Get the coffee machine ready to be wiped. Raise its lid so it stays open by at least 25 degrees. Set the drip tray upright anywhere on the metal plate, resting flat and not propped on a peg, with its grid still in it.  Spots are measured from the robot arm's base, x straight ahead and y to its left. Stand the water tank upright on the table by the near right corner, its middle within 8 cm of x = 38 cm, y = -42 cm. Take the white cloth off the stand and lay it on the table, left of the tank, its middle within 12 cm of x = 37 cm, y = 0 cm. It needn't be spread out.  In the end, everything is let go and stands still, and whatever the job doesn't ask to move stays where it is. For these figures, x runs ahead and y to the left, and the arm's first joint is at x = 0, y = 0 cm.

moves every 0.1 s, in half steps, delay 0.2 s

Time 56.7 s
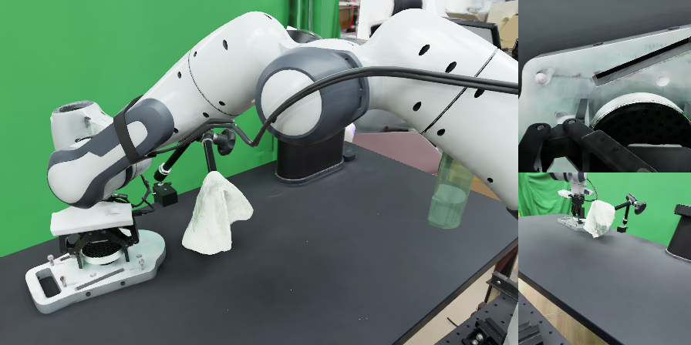C527 R420646423500600500403500476083e521535374

R503490497
R505494496
R507498496
R509500495
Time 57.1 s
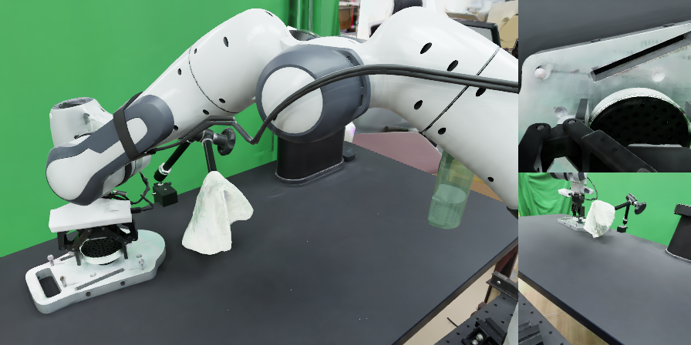C527 R420644423499600500403499476083e521535374

R509502495
R507500496
R505500496
R504498499
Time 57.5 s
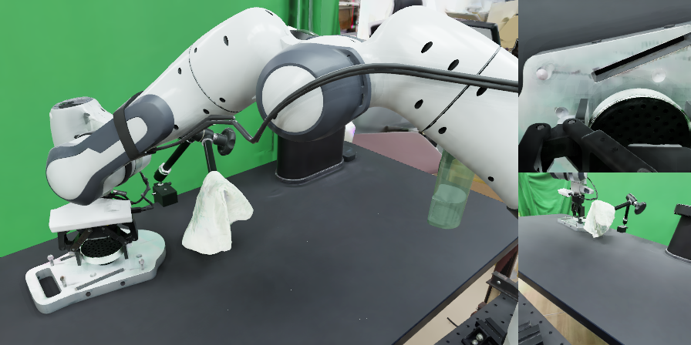C527 R420644423499600500403499476083e521534374

hold
hold
hold
hold
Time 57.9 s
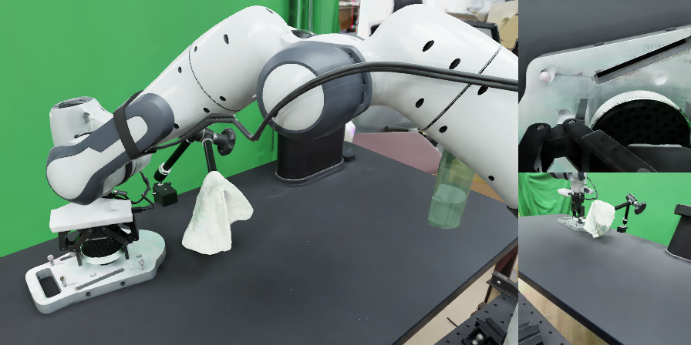C527 R421644422500600500403500476083e521534373

hold
R503502490
R506502479
R506486475
R503470478
R499442485
R500420494
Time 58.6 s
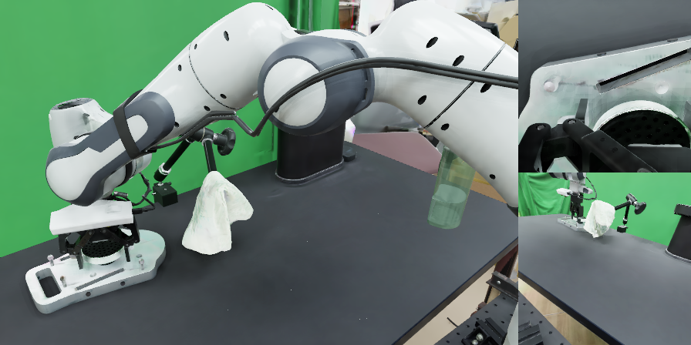C527 R422643419501600499403501475083e522531373

R527414493507502502500
R554414490511500502500
R597432486518498504500
R629448488526496508500
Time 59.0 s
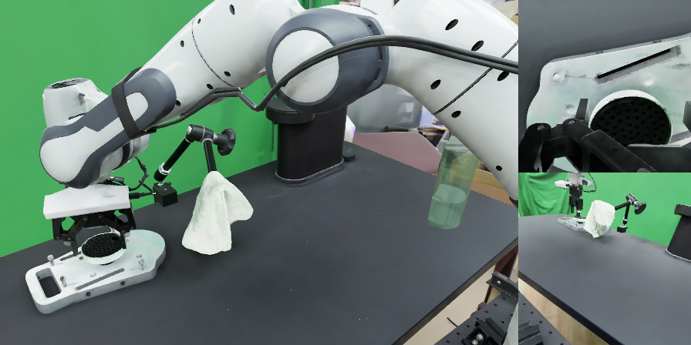C527 R423632418500600500403500474083e526521370

R655458485529496509500
R672462477529494509500
R680466470530494509500
R679466466531492510500
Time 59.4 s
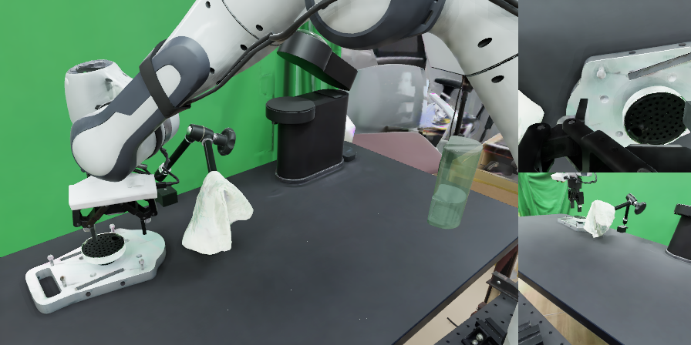C527 R438624418496599513404499471083e536504365

R667458470532492512500
R659452475529492516500
R651448491529492516475
R643446504527490518475
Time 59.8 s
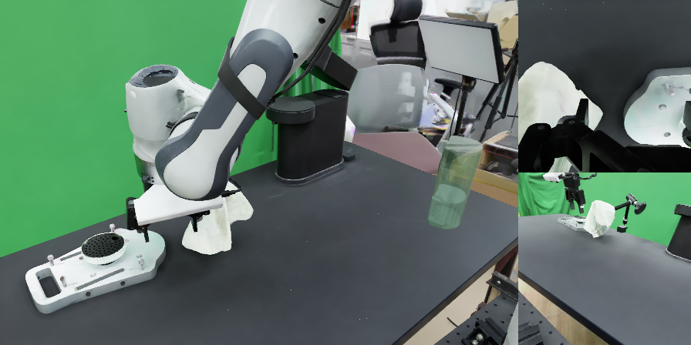C527 R464621416493596528406503466083e550489357

R594456504520492514478
R545466495509496514487
R502474493504498511500
R477480495503498509500
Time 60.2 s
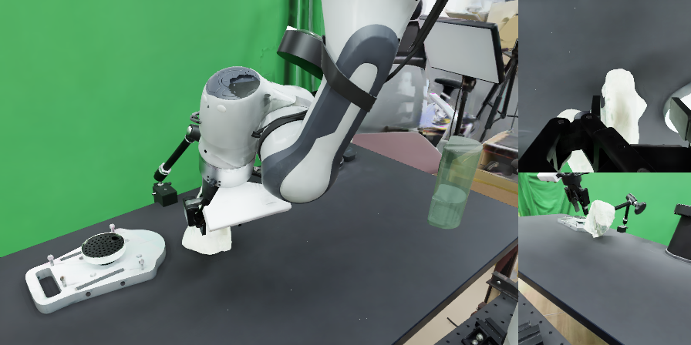C527 R485617418488592538407503463058e562481352

R473484501503498508500
R475486507503498508500
R478486510
R483488512
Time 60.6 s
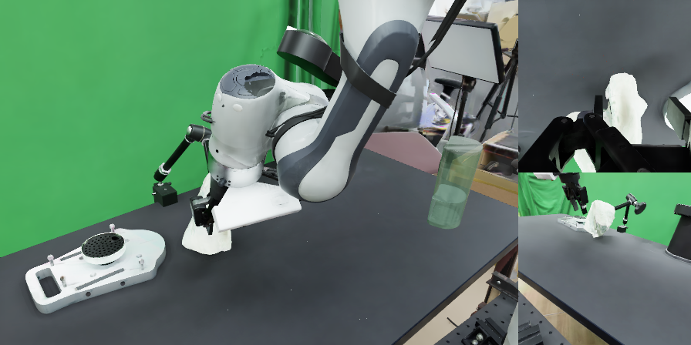C527 R484616415486591538407501463058e565480351

R487492511
R492496507
R495500504
R499504503
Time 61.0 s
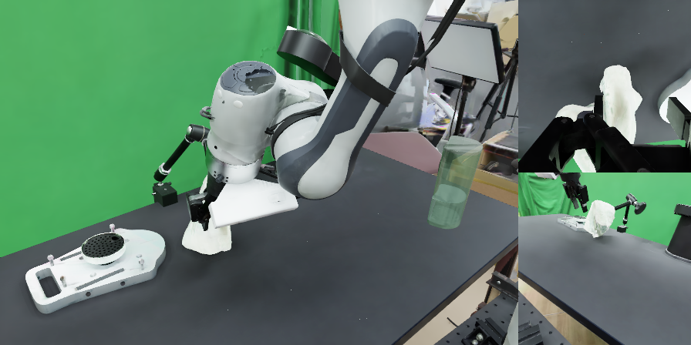C527 R483614417484591539407499463058e565480350

R500504500
R500506500
R500506500
R500506500
R500506500
R500504500
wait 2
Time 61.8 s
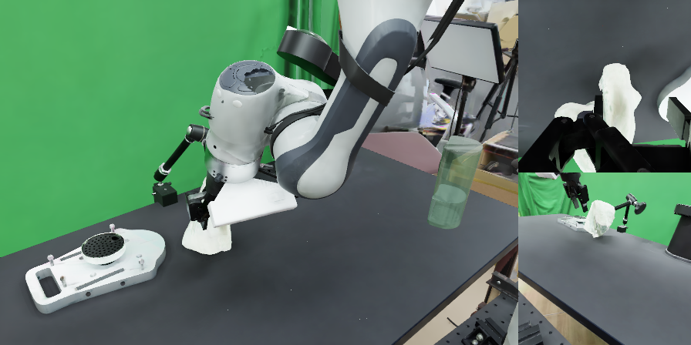C527 R483615417484591539407500463058e564480351

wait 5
R498522511
R494546521
R492566532
R488580540
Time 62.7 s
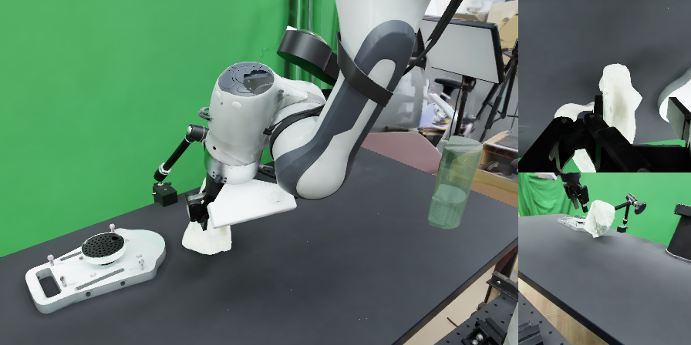C527 R482616417484590539407500463058e562481352

R485570543
R481558543
R476540542
R476528542
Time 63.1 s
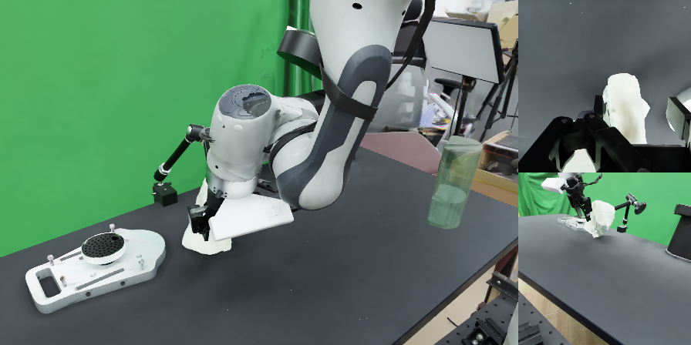C527 R482626422485591539407500463058e554486356

R484516533
R491508522
R496504512
R498502505
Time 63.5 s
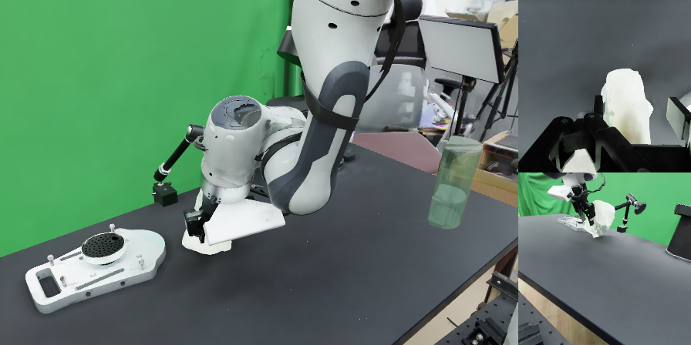C527 R479630427485590540407501463058e548490358

hold
hold
hold
hold
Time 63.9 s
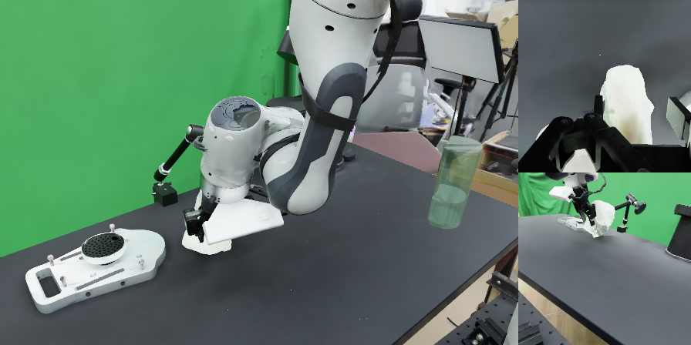C527 R479630428484590540407500463058e548490359

hold
hold
hold
hold
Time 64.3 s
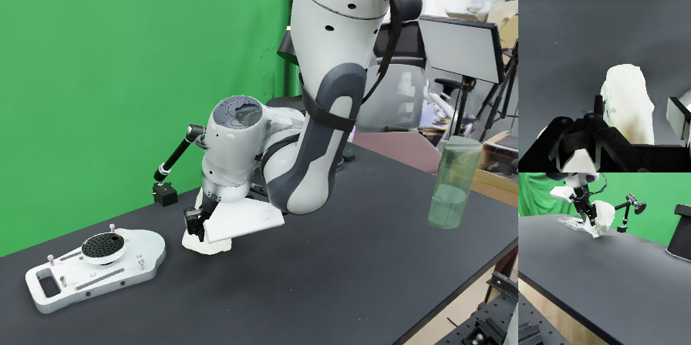C527 R479630428484591539407499463058e548490359

hold
hold
R502498499499500498460
R502500499499500498460
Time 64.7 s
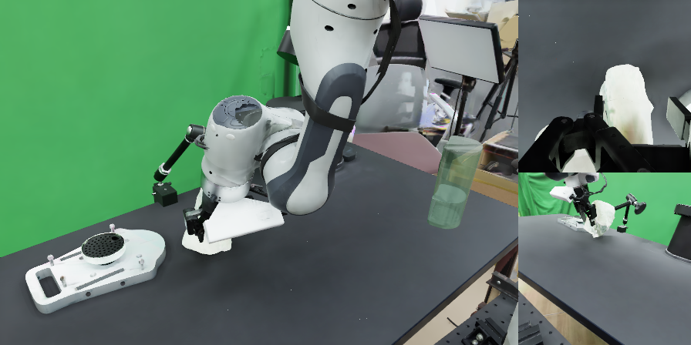C527 R479630428484591539407500462058e548490359

R502500499499500498460
R504498501502502499460
R504498501502502499462
R504498501502502499470
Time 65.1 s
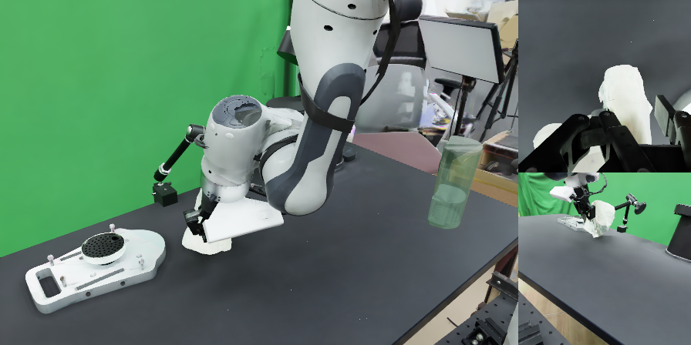C527 R478630428484591539407499462029e548490360

R504498501502502499472
R504498501502502499472
R504498499502500499473
hold
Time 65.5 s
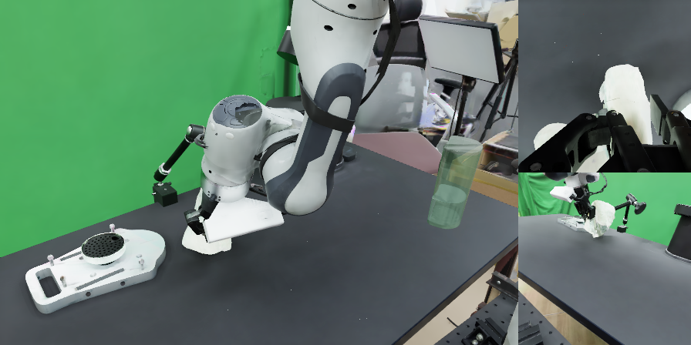C527 R478630428484591539407499462027e548490360

hold
hold
hold
R502476495
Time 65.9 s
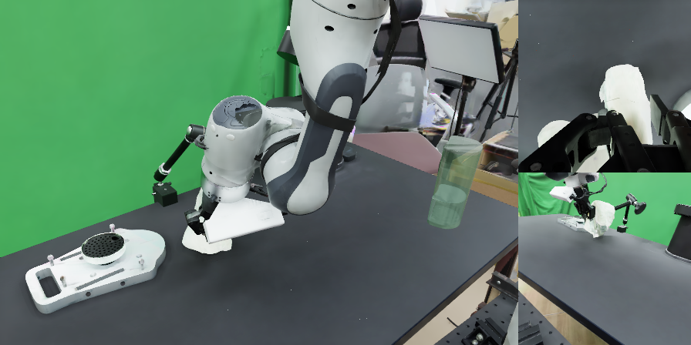C527 R479630428484590539407500462027e548490359

R506452492
R504422488
R507396483
R509370482
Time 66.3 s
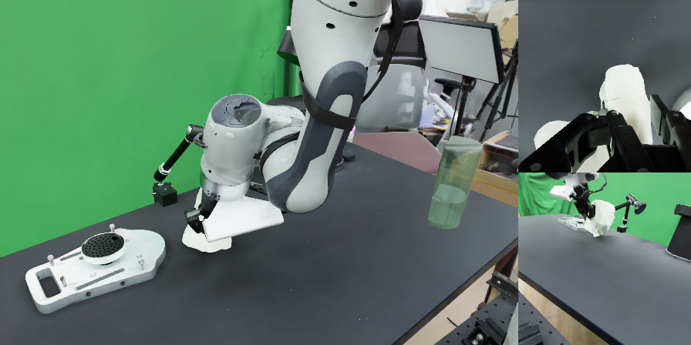C527 R478627428484590540407500463027e551488358

R513352483
R519342487
R524338490
R524342490
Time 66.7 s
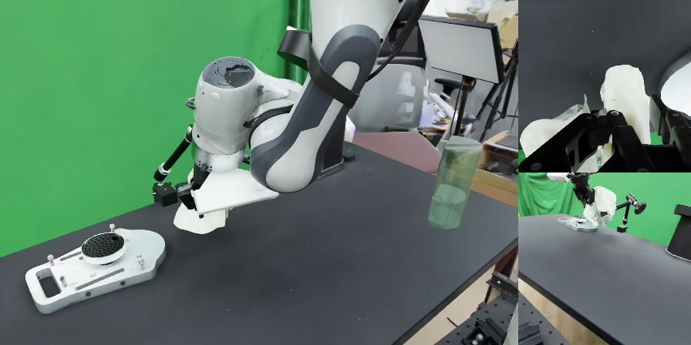C527 R476609427484590540407500463026e562482353

R518346485
R514394485
R511436488
R506474492
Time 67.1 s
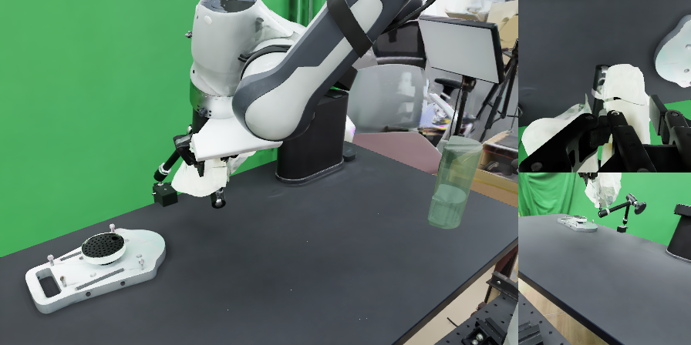C527 R478587426484590541407500464026e575477346

R504496494
R502502495
R501500496
hold
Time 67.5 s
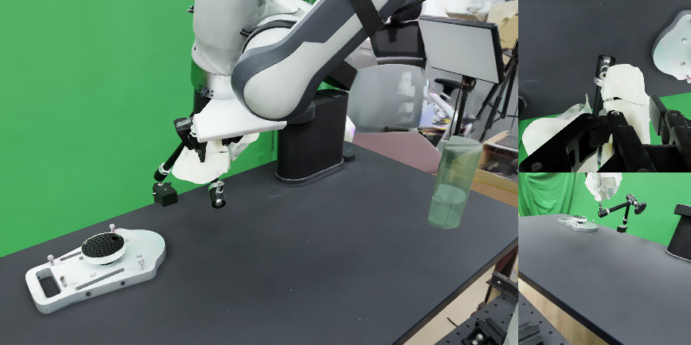C527 R479584426484590541407500464026e579476344

hold
hold
hold
hold
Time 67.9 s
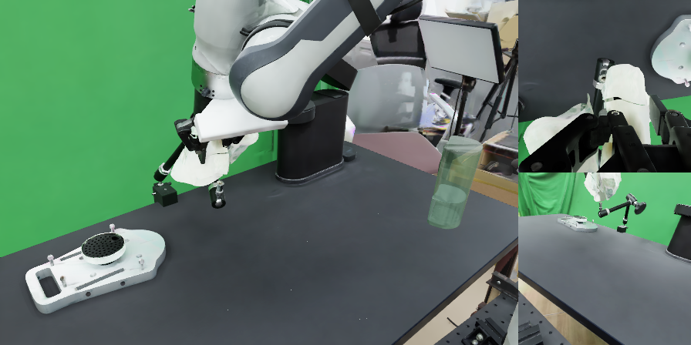C527 R479584425484591539407500462026e579476344

hold
hold
hold
hold
hold
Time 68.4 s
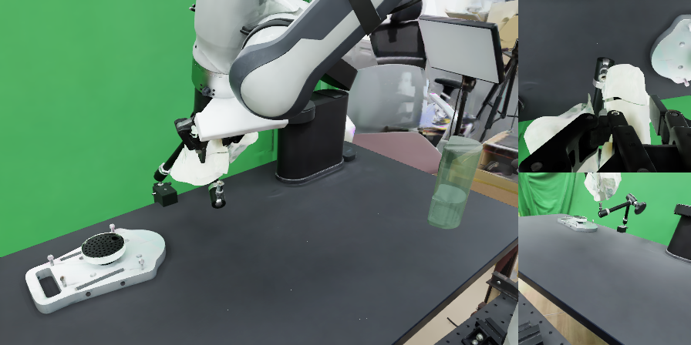C527 R479583425484590539407500462026e579476343

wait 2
R524500479487502500490
R550500460473502503490
R582496432459500504490
R608492414451498506490
R624496405443498507490
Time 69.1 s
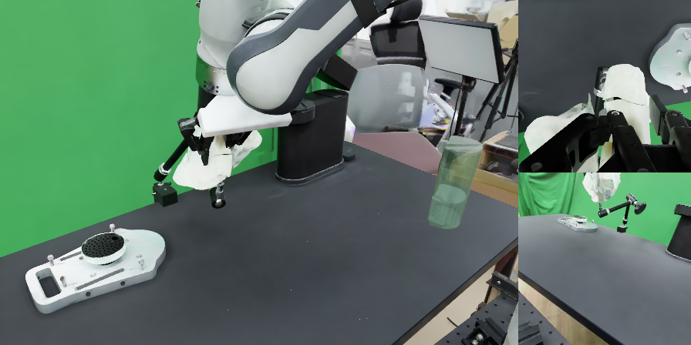C527 R483584422484594529407495464026e583475342

R631504400440498510490
R631524413438498511490
R632542427436498511490
R624562449438500511490
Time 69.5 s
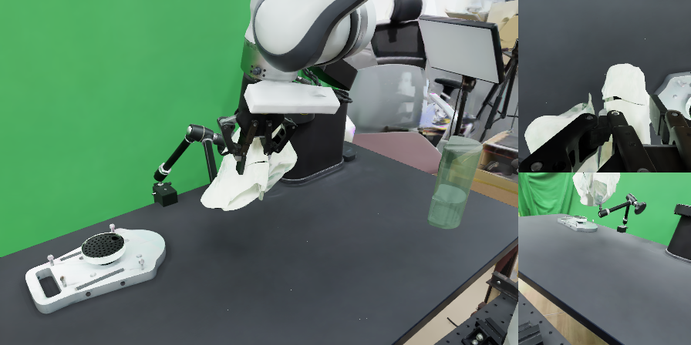C527 R502585409482598499407483467026e595475338

R617576466440500510490
R605590481444500509490
R596602490445502506490
R568614502446502504490
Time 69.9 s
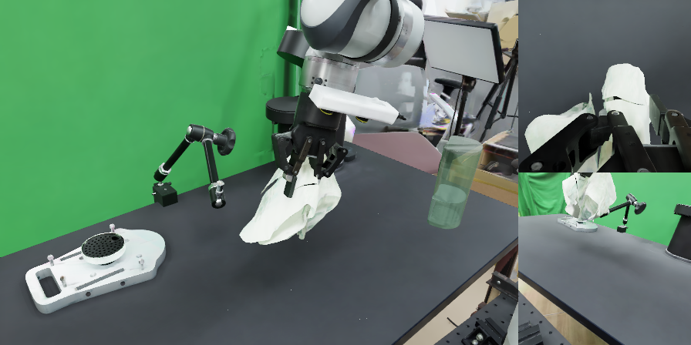C527 R521594401476591467409467474025e600476341

R544620512449500499490
R522614526459500493490
R509610537471498489490
R505600540485496486490
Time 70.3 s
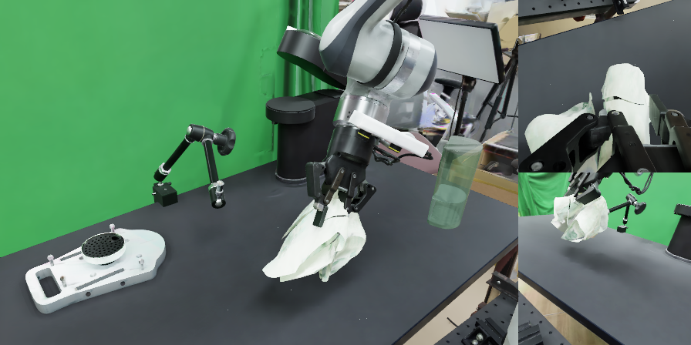C527 R530607396468576443413453487025e587477350

R509588537493496486490
R509574533498498488490
R510564530499500490490
R510546528501502491490
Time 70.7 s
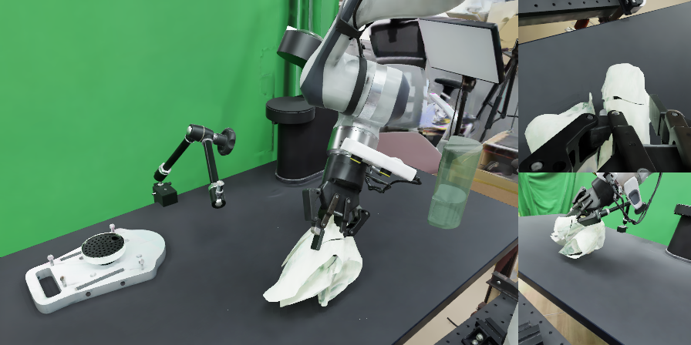C527 R529619397471572437412455488025e568482360

R512530528501502491490
R512520528502502493490
R512516528502502493490
R513516525502502493490
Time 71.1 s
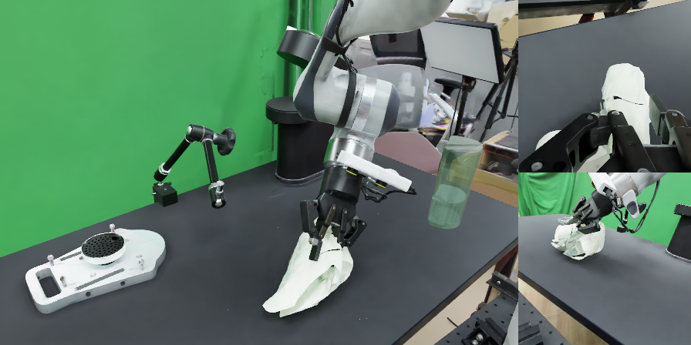C527 R529623397472572436412455488025e562484363

R512516523501502491490
R512516521501502491490
R510514516502502493490
R510514511502502493490
